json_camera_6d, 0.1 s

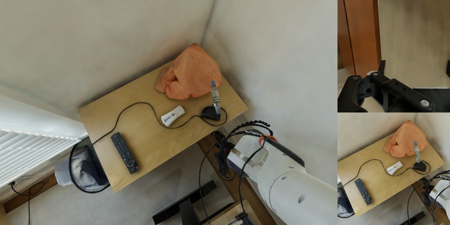R 262 150 838, -33 -29 90, -38 -83 -41, 88. Camera 750, 0 -27 -96
{"arm": {"position": [0.262, 0.150, 0.838], "rotation": [-0.864, 0.475, -0.166, -0.379, -0.831, -0.406], "gripper": 0.088}}

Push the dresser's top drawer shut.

{"arm": {"position": [0.251, 0.126, 0.850], "rotation": [-0.860, 0.490, -0.145, -0.387, -0.809, -0.442], "gripper": 0.089}}
